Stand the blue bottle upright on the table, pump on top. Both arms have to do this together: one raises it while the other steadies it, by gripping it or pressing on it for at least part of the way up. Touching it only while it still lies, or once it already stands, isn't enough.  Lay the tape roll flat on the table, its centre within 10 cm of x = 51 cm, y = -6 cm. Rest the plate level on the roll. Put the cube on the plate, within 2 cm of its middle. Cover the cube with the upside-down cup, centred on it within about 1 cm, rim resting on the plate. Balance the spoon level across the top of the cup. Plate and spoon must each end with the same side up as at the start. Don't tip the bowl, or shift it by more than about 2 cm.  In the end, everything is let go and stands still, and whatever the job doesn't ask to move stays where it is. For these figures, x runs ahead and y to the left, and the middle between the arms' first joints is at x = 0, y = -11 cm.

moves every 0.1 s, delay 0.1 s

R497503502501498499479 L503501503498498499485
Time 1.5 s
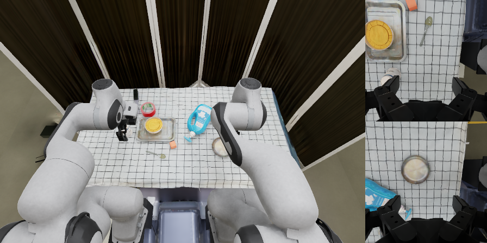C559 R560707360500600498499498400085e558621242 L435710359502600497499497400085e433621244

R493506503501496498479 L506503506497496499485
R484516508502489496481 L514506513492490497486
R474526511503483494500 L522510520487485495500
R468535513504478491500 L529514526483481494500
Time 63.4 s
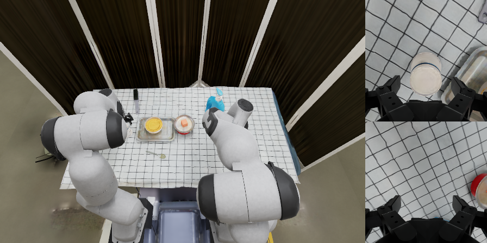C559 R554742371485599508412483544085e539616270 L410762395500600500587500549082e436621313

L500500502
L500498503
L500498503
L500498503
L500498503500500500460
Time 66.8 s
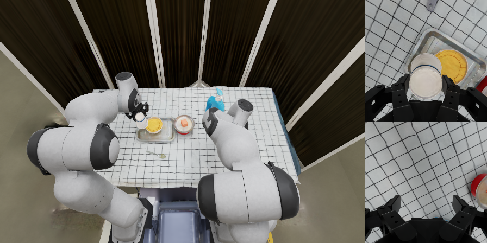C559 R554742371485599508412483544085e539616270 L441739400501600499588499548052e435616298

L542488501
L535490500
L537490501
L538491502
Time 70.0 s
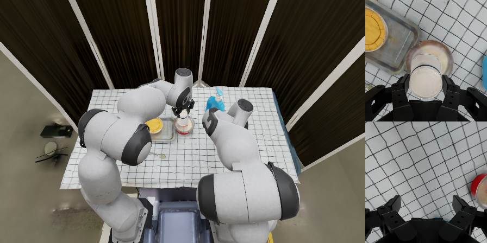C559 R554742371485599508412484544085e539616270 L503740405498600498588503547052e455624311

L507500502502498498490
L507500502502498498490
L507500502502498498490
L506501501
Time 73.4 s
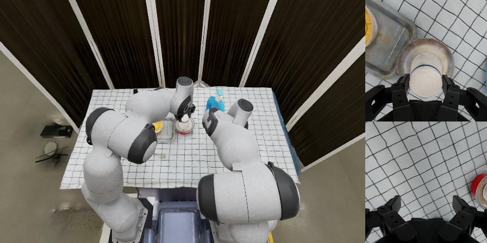C559 R554742371485599508412484544085e539616270 L505750405499600502587500549052e459626314

L499502501501500501528
L500501501501500501528
L499500501501501501528
L499500501501501501522
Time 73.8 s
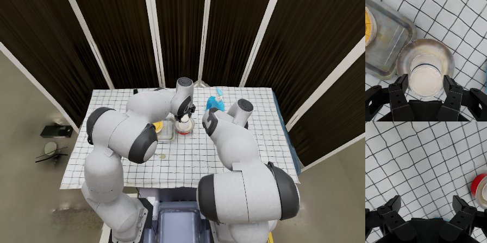C559 R554742371485599508412484544085e539616270 L505751405499600502587500550064e459627314

L498500501501501501511
hold
hold
hold
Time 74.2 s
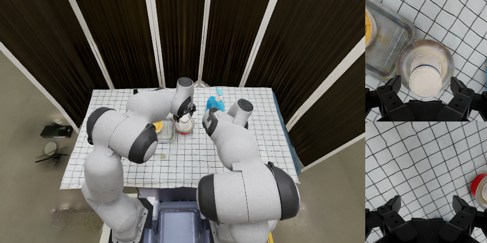C559 R554742371485599508412484544085e539616270 L505751405498600503587500549080e459627314

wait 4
L500497500
L500495500
L500488500
L500481500
L496474495500498500500
L491469489499496500500
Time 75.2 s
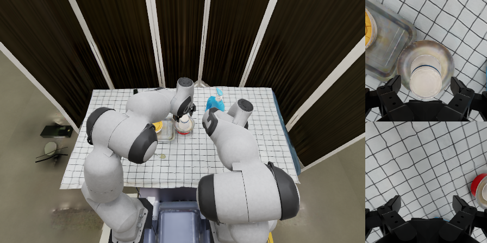C559 R554742371486599508412484544085e539616270 L505750406498600504587500549080e459626313

L480470477498492500500
L470474466498489500500
L467479462498488500500
L464484456498487499500
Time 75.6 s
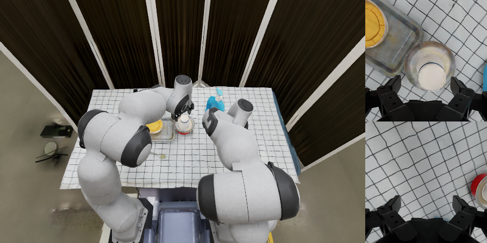C559 R554742371486599508412484544085e539616270 L501744403498600504583499556080e455623309

L464487454498487499500
L464489453498486499500
L472491462499489499500
L473496464500489498500
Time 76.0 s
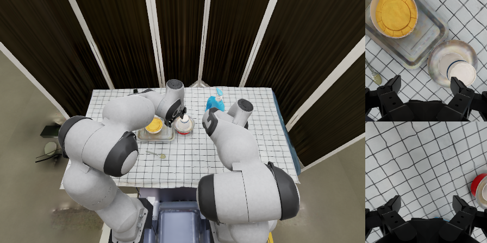C559 R554742371486599508412484544085e539616270 L491742392497600502574501567080e447618301

L472501465500488498500
L468507462500486498500
L474505470500489498500
L474508470500489498460
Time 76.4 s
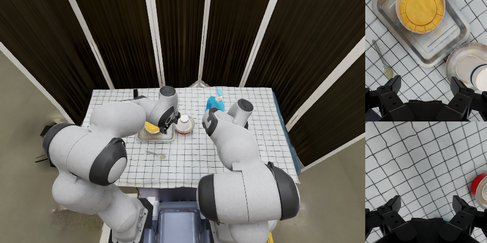C559 R554742371486599508412484544085e539616270 L484744383497600501565501576080e441616295

L473511471500488498460
L471516469500487498460
L475513473500489498464
L474515472500489498479
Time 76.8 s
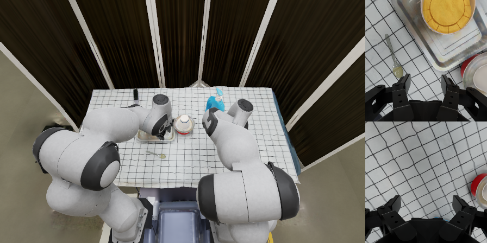C559 R554742371486599508412484544085e539616270 L477749375498600500556501583045e438615291

L473515472501488499490
L471518470501486499500
L475514474501488499500
L477517476500489498500
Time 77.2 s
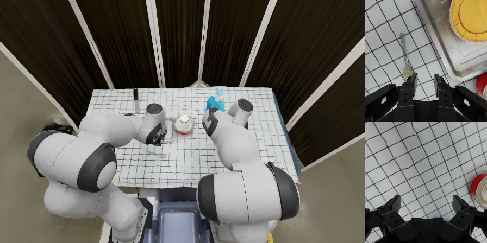C559 R554742371486599508412484544085e539616270 L470756367498600500545501589029e436615290

L480518479500491498500
L482519482500491498500
L484517485500492499500
L488518489500494499500
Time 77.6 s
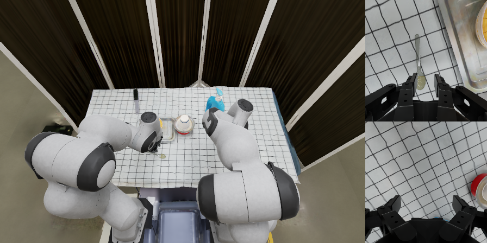C559 R554742371486599508412484544085e539616270 L465762361499600500537501593029e435614290

L491517494500495499500
L493518498500496500500
L494517500499497500500
L495516500499497500500
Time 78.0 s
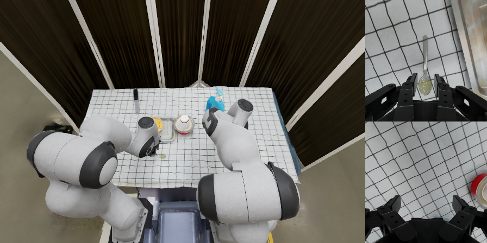C559 R554742371486599508412484544085e539616270 L463766358499600501534499594029e436615291

L496515501499497500500
L497511501499497499500
L497511501498497499500
L498511501
